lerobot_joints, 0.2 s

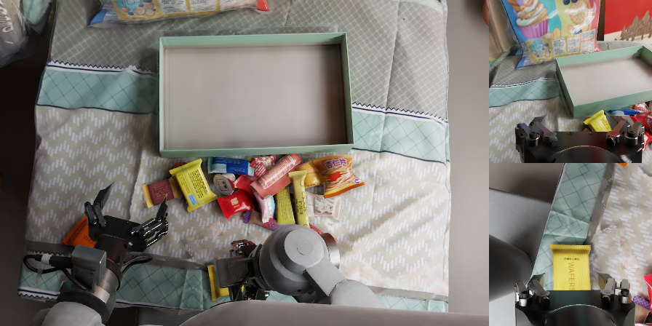R joints -74 73 -12 105 -66 -26 -74, 160 27 11, -7 27 -96, 97 25 0, 75. L joints 114 -72 -25 -123 -11 15 -4, 285 194 143, 78 -14 -60, -17 -99 1, 88. Camera 117 9 1176, 21 1 -98, 7 -100 0
{"right_j1.pos": -73.6, "right_j2.pos": 73.2, "right_j3.pos": -11.9, "right_j4.pos": 105.2, "right_j5.pos": -65.6, "right_j6.pos": -25.9, "right_j7.pos": -74.5, "right_grip.pos": 85, "left_j1.pos": 113.7, "left_j2.pos": -72.0, "left_j3.pos": -25.3, "left_j4.pos": -123.5, "left_j5.pos": -11.1, "left_j6.pos": 15.5, "left_j7.pos": -3.9, "left_grip.pos": 100}

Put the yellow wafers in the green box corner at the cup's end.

{"right_j1.pos": -73.6, "right_j2.pos": 73.2, "right_j3.pos": -11.9, "right_j4.pos": 105.2, "right_j5.pos": -65.6, "right_j6.pos": -25.9, "right_j7.pos": -74.5, "right_grip.pos": 77, "left_j1.pos": 113.7, "left_j2.pos": -72.0, "left_j3.pos": -25.3, "left_j4.pos": -123.5, "left_j5.pos": -11.1, "left_j6.pos": 15.5, "left_j7.pos": -3.9, "left_grip.pos": 100}
